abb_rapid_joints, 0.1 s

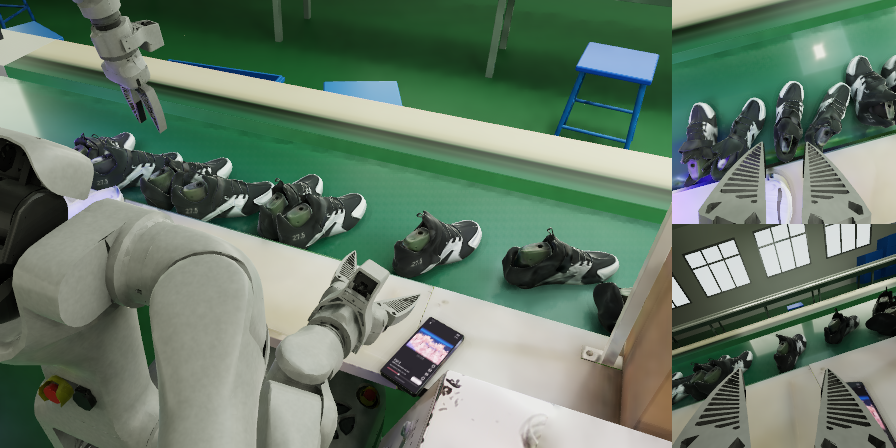R joints -162 -27 16 -164 46 -7 -28, 362 -269 130, 93 -3 -37, -14 -95 -28, 119. L joints -41 45 131 -67 -107 77 -11, 585 361 180, 17 -4 -98, -26 -96 0, 60. Camera -315 -463 833, 71 30 -64, 38 -92 0
T_ROB_R: MoveAbsJ [-161.9,-27.3,15.7,-163.6,46.0,-7.4,-27.7], vmax, fine, tool0;
T_ROB_R: g_MoveTo 118.7;
T_ROB_L: MoveAbsJ [-41.4,44.9,131.2,-67.5,-106.9,76.6,-11.0], vmax, fine, tool0;
T_ROB_L: g_MoveTo 59.8;

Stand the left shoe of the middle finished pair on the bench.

T_ROB_L: MoveAbsJ [-38.6,47.0,131.9,-71.5,-103.8,71.7,-12.3], vmax, fine, tool0;
T_ROB_L: g_MoveTo 59.6;
